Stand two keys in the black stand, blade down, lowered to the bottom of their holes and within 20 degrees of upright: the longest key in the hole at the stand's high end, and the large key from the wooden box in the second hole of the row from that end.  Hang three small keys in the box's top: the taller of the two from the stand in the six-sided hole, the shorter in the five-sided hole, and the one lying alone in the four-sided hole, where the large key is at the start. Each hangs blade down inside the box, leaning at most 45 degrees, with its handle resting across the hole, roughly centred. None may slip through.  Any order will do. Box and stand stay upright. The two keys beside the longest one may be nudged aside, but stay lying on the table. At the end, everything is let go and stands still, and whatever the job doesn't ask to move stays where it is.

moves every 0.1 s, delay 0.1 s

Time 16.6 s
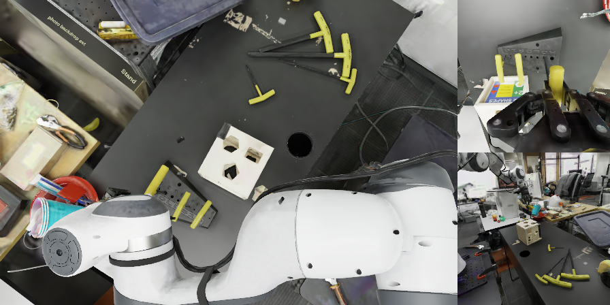C582 R455727255513597521414501551019e563635240

hold
R501501501
R502502501
R502502501
R502502501
R501501501
R501501501
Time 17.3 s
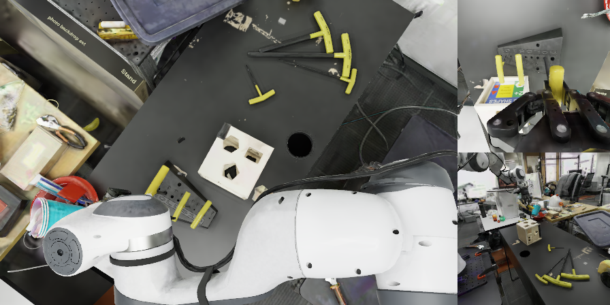C582 R455728255514597521414501551019e563635240

hold
hold
hold
hold
hold
R501501501
R501502501
R501502501
R501502501
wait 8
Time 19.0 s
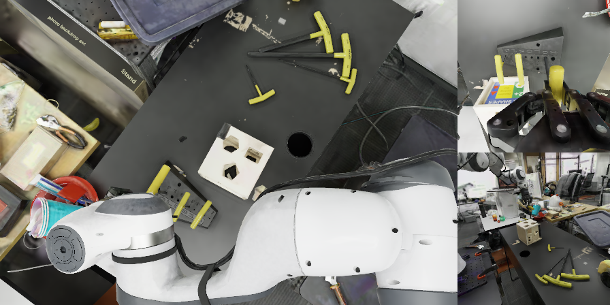C582 R456729255514597521414501551019e563635240

R499496501
R499495501
R499495501
R499496501
R499496501
R499498501
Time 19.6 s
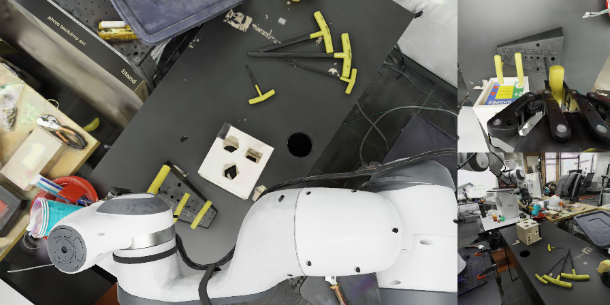C582 R455729255513597521414501551019e563634240

R500499500
R500499500
R500501500
R500503500
R500508500
R500513500
R501518500
R501521500499500500490
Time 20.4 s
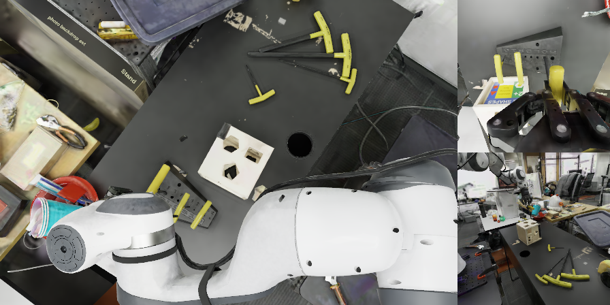C582 R455729255513597521414501551019e563635240

R500522501
R500522501498500501490
R499519501
R499516501
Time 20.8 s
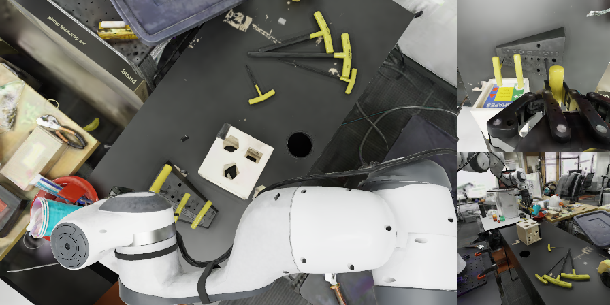C582 R456733256514597521414502551019e562636241

R499512500
R499510499
R499508499
R499508499
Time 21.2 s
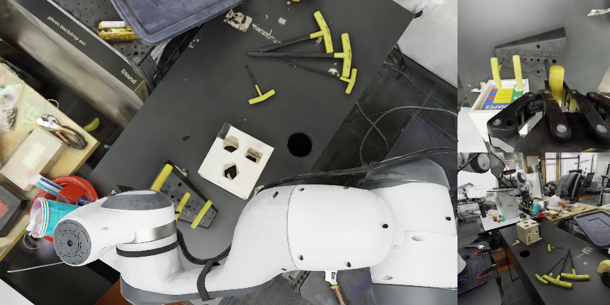C582 R456735256514597520414502551019e562636241

R499508499
R499507499
R500505498
R500502498
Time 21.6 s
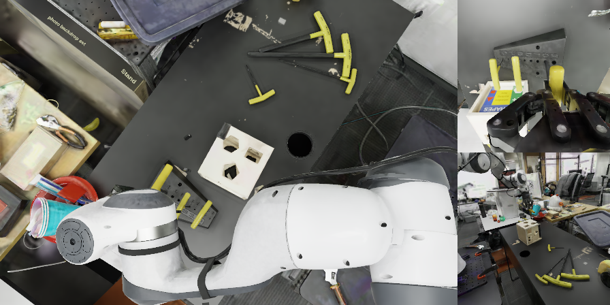C582 R456737256513597520414501551019e562636241

hold
hold
hold
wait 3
R500499500499500501540
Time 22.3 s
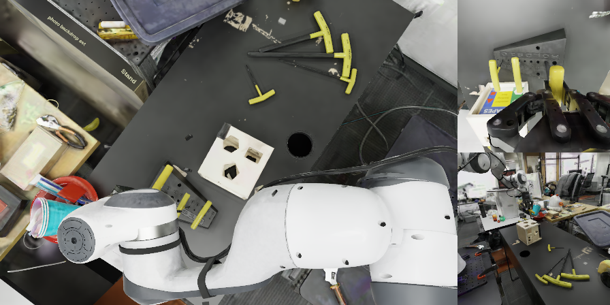C582 R456737256513597519414502551019e562636242

R500499500499500501540
R500496500500500500540
R502495500500500500540
R501489499500500499540
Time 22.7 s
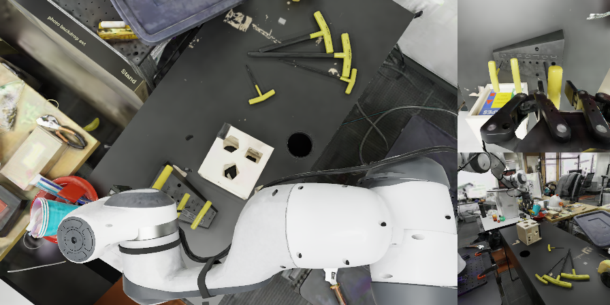C582 R455737256512598519414501551042e562636242

R501483497500500499540
R502477495500497499532
R504472493500494498524
R509473491499485497515
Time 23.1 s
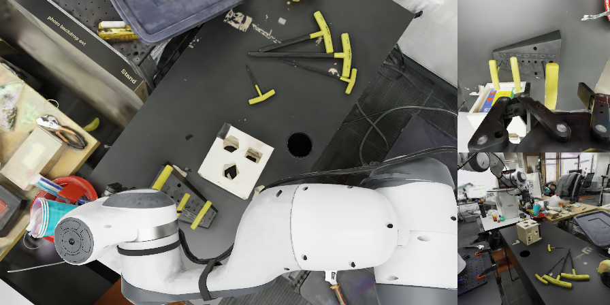C582 R454732255510598519414499551077e563634241

R515476490498478496506
R523484490497468496500
R530491491496461496500
R533498494496456497500
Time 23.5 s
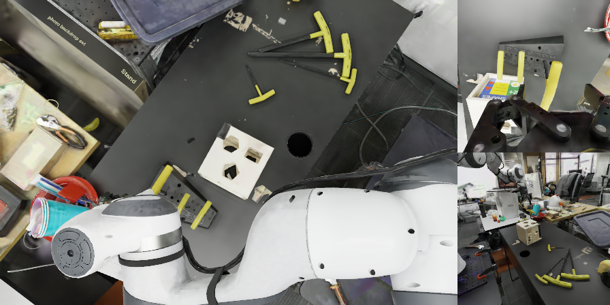C582 R456726252508598518405502531088e567629241

R535502496497454497500
R534507497498453498500
R532511497498452498500
R529517499499451498500
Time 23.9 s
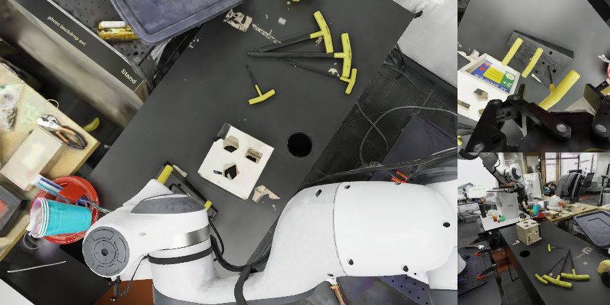C582 R462726250502599515401504486088e575622243

R527521501500451499500
R522527503500451499500
R519531505501451500500
R514532506501455500500
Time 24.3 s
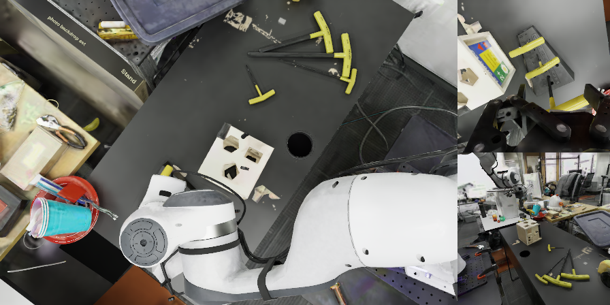C582 R468733249496599511418503442088e580618245

R511532506501460500500
R506525505501469500500
R501520503502477500500
R498513501502485501500
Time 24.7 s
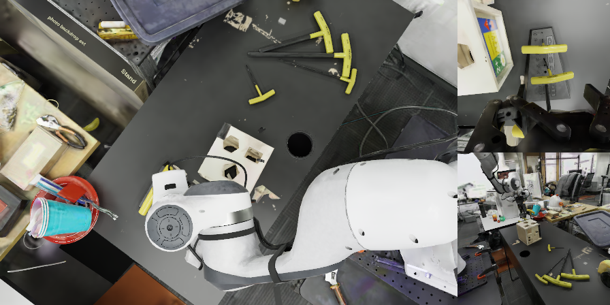C582 R472741251492599508444502417088e581618248

R497507500502490501500
R497504500501493501500
R497503501501495500500
R497503502501496500500
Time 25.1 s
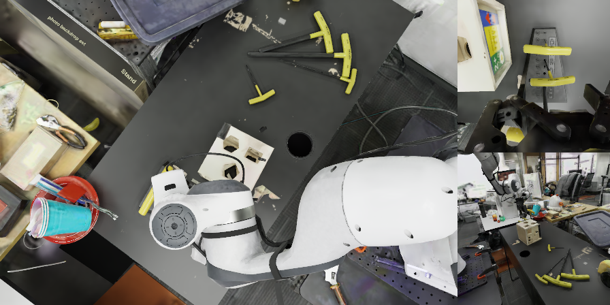C582 R472743250491599507450502414088e581619249

R497503502502496500500
R497503501501497500500
R498503501
R498502500
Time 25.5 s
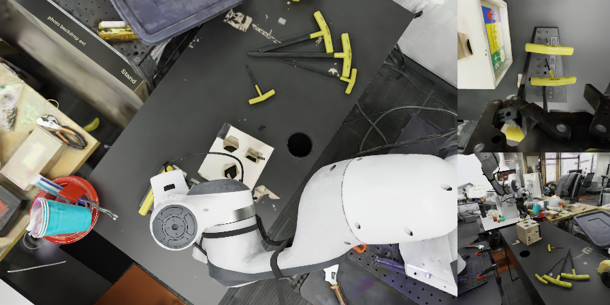C582 R472743251491599508452503412088e581619250

R497501501
R497500500
R497499500
R498499500
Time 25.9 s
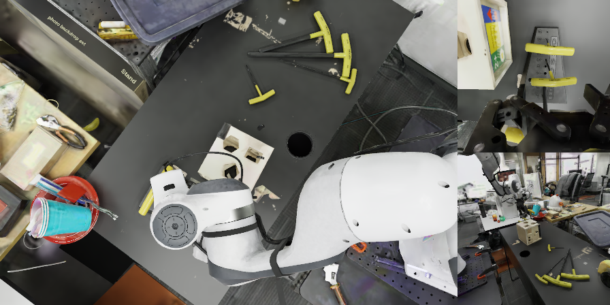C582 R472744251491599508453503412088e580619250

hold
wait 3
R500504499501500499500
R500507499502500499500
R499515499503500498500
